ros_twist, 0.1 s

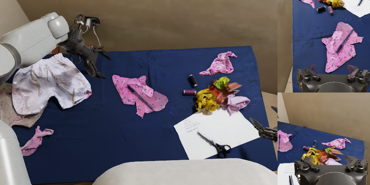R 306 -442 208, 75 33 -58, 41 -91 1, 89. L 546 107 101, -15 -57 -81, -98 21 4, 89. Camera 104 -4 1063, 33 -1 -95, -4 -100 0

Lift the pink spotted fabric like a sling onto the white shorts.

right_twist: {linear: {x: 0.000, y: 0.000, z: 0.000}, angular: {x: 0.00, y: 0.00, z: 0.00}}
right_gripper: {position: 0.089}
left_twist: {linear: {x: 0.010, y: -0.082, z: 0.006}, angular: {x: -0.11, y: -0.01, z: -0.07}}
left_gripper: {position: 0.089}
